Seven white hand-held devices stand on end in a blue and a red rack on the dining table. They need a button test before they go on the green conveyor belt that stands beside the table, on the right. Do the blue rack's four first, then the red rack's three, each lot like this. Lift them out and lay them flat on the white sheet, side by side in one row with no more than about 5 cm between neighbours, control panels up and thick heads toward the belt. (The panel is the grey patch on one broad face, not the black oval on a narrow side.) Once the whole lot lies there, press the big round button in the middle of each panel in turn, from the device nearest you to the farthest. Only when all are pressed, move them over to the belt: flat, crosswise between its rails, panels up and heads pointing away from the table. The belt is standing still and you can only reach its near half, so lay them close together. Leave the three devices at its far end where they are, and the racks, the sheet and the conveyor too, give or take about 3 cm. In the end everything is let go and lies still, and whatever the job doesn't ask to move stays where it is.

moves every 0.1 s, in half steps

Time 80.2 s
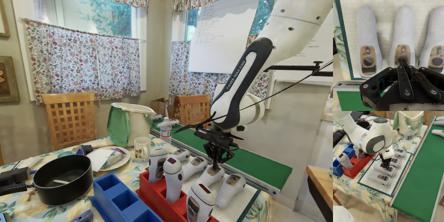C516 R555605397500600501429499571000e598450340

R502522496
R503518495
R505518494
R506518492
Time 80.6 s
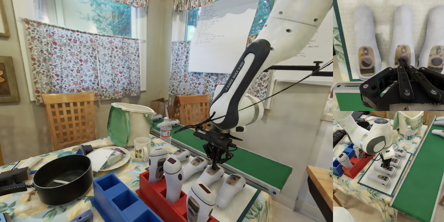C516 R555605398499600501430499571000e598451340

R506518492
R507518490
R507518490
R507518490
R507518490
R507518490
R507492490
R507466490
R495456504
R483448516
R463452537
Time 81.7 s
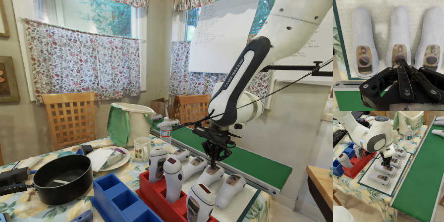C516 R552603400498600501430498571000e598450340

R447460554
R438474567
R435492577499502493500
R453514564500502491500
